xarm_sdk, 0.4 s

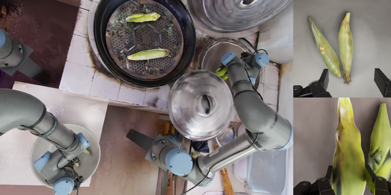R 704 -583 -18, 2 0 -100, -23 -97 0, 50. L -325 -59 -118, 4 8 -100, -93 36 0, 71. Camera -23 27 1030, 22 -23 -95, 52 -79 31
right.set_servo_cartesian([703.6, -583.1, -18.5, -180.0, -1.4, -13.5])
right.set_gripper_position(489)
left.set_servo_cartesian([-324.6, -58.7, -118.0, -179.7, 5.0, -110.9])
left.set_gripper_position(693)

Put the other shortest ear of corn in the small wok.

right.set_servo_cartesian([702.7, -583.0, -33.1, -179.9, -1.0, -13.5])
right.set_gripper_position(619)
left.set_servo_cartesian([-324.5, -59.1, -117.8, -179.7, 5.0, -110.9])
left.set_gripper_position(688)
